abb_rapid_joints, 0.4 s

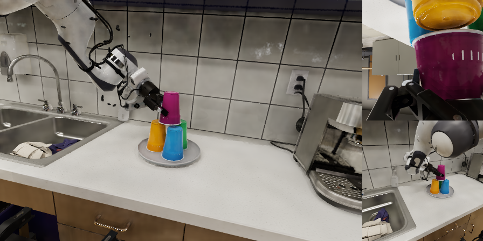R joints 31 58 -34 -74 -27 94 121, 641 -117 301, -32 -83 -45, 94 -35 -1, 76. Camera -15 -265 476, 94 16 -29, 20 -98 9
MoveAbsJ [30.9,57.7,-33.9,-74.0,-27.3,94.0,120.9], vmax, fine, tool0;
g_MoveTo 76.2;

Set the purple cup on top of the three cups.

MoveAbsJ [29.9,58.9,-33.7,-71.7,-26.5,94.6,120.4], vmax, fine, tool0;
g_MoveTo 75.9;
